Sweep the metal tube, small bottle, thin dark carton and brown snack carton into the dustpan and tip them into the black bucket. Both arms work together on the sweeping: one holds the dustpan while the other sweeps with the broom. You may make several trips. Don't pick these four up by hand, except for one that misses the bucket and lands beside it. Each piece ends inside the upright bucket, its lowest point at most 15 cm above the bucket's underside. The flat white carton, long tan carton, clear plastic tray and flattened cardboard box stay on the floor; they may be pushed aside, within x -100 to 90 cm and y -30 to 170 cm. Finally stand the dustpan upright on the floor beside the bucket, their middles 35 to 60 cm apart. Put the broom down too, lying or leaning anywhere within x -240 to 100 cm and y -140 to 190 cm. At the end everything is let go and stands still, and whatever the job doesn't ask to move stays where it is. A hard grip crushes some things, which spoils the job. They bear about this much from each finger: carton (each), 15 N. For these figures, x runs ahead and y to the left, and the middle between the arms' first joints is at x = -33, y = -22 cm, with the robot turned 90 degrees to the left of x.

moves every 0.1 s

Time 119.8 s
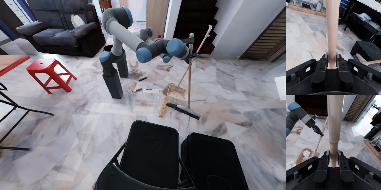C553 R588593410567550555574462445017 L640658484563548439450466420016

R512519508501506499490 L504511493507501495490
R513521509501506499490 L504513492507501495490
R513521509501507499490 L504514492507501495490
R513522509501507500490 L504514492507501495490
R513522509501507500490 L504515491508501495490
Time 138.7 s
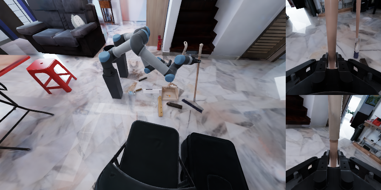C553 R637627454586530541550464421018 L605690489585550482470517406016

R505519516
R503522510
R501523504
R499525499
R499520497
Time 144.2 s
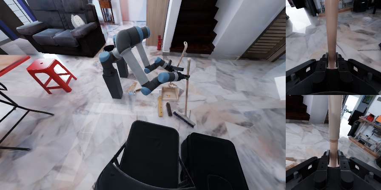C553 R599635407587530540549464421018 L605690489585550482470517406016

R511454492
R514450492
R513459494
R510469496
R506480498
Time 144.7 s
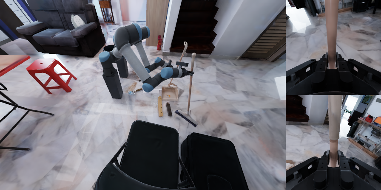C553 R602623405587530540549464421018 L605690489585550482470517406016

R503487499
R502492500
R501494500
R501495500
R501496500
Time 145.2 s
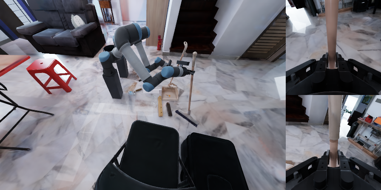C553 R603621405587530540549464421018 L605690489585550482470517406016

R501496500
R500497500
hold
hold
hold
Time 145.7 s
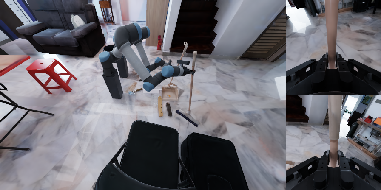C553 R603620405587529540549464421018 L605690489585550482470517406016

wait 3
R495503501500497500490
R491503501499495500490
R485504502499492500490
R480505501498490501490 L500500499
R477506501498489501490
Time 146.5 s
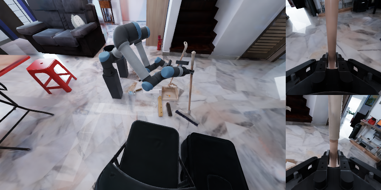C553 R600621406584530545554463424018 L605690489585550482470517406016

R475506500498489501490
R475506500498488501490 L500500497
R474506500498488501490 L500499496
R474506499498488501490 L500499494
R473506499498488500490 L500499494
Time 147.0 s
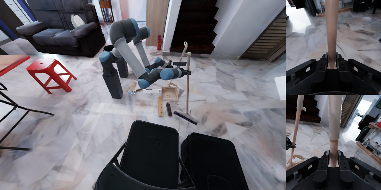C553 R593622406577532554563461433018 L605690488584550482470517406016

R477505499498490500490 L500499494
R477505499498490500490 L501499493
R477505499498490501490 L501499492
R475505498498489501490 L501498491
R475505498498488501490 L501498491
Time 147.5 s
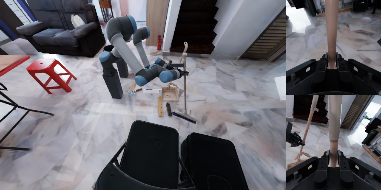C553 R587624406571534562571461441018 L605690486584550482470517406016

R478503497499490500490 L501498492
R478503497498490500490 L500499492
R478503496498490500490 L500499492501499500490
R477503496498489500490 L500499492
R475503495498488501490 L501499492
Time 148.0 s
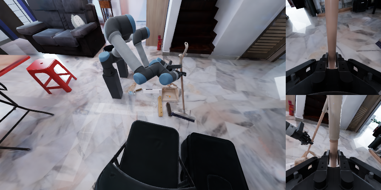C553 R580625406563536569577460450018 L605689484585550482470517406016

R480502496498490500490 L501500493
R479504495498490501490 L501501495
R479505495498490501490 L501502497
R477507494498489501490 L501502498
R476508494498488501490 L501503498
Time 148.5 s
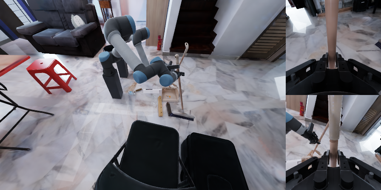C553 R574625405555538575582459461018 L605690483585550483470518406016

R480507494499490501490 L500502499
R481510494499491501490 L500503499
R482513494499491501490 L500504500
R481516493498491501490 L501505501
R485515494499492501490 L501504501
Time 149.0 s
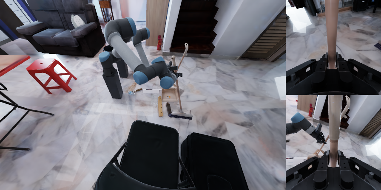C553 R568627404546540579586459470018 L605691483584551483470518406016

R488518495499494501490 L501503501
R492521496500496500490 L501502501
R494524497 L501503502
R496524497 L501503502
R497524502 L501503502
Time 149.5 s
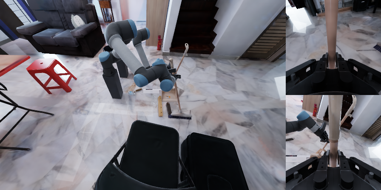C553 R566632404543541581587458475018 L605691483585551483470518406016

R498523507 L501502501
R498523512 L500502501
R499521514 L500502501
R499516518 L500502501
R500511520 L500502501
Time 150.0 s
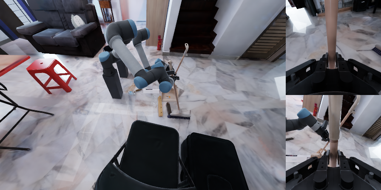C553 R565637407543540581587459474018 L605691483585550483470518406016

R500507523 L500502501
R500505524 L500502501
R500504525 L500502501
R501503526
R501502521
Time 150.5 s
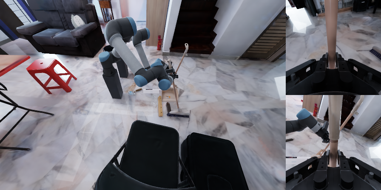C553 R565638413543540581587459474018 L605691483585550483470518406016

R501502522
R500501522
R500501523
R500501525
R500501526
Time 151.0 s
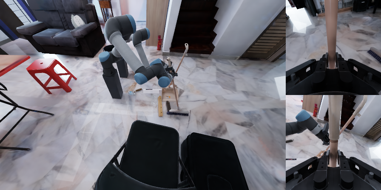C553 R565638420543540581587459474018 L605691483585550483470518406016

R500501526
R500501524
R500501524
R501501524
R501501525
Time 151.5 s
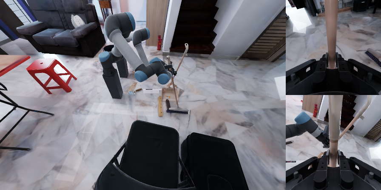C553 R565638427543540581587459474018 L605691483585550483470518406016

R501501526
R500501526
R500501526
R500501524
R500501524
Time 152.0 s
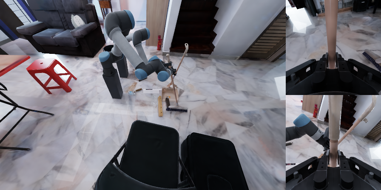C553 R566638434543540581587459474018 L605691483585550483470518406016

R500502524501501501490
R500502525
R500502526
R500501526
R500501526
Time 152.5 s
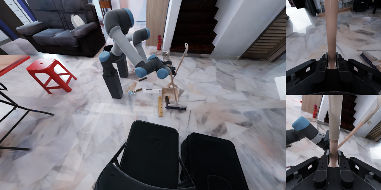C553 R566638441543540581587459474018 L605691483585550483470518406016

R500501524
R500501524
R500501525
R500501525
R500501526
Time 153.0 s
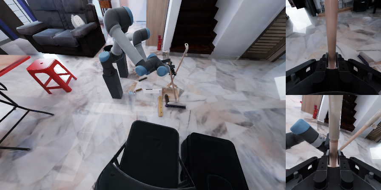C553 R566638448543540581587459473018 L605691483585550483470518406016

R500501526
R500501526
R500501524
R500501523
R500501522
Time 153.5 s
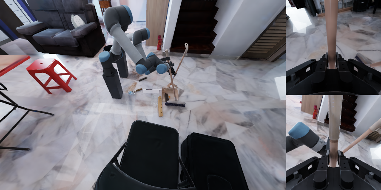C553 R566638455543540581587459473018 L605691483585550483470518406016

R500501520
R500501519
R500501517
R500501515
R500501514
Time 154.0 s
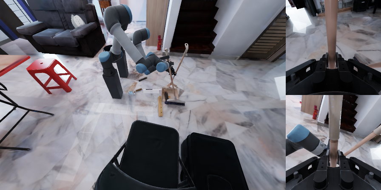C553 R566638460543540581587459473018 L605691483585550483470518406016

R500501513
R500501512
R500501511
R500501510
R499502509501500500490
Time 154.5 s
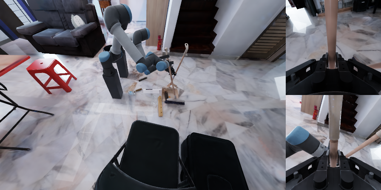C553 R566638464543540581587459473018 L605691483585550483470518406016

R499502507
R499502507
R499501506
R500501506
R500501506
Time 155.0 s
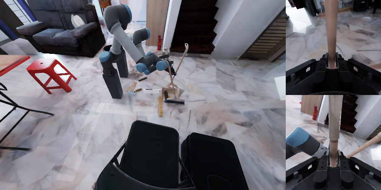C553 R566638465543540581587460473018 L605691483585550483470518406016

R500501506
R500501506
R499501506
R499501505
R499501505
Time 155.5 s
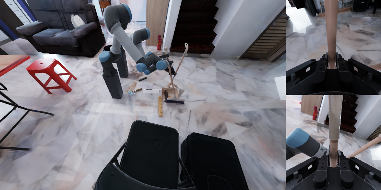C553 R566638467543540581587460473018 L605691483585550483470518406016

R499501505
R500501505
R500501506
R500502505
R499502504
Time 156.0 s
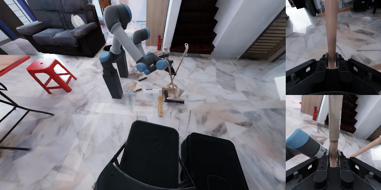C553 R566638468543540581587460473018 L605691483585550483470518406016

R499502503
R499501502
R499501502
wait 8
R502493496500502500490 L500496500
R504485493501504499490 L500491500
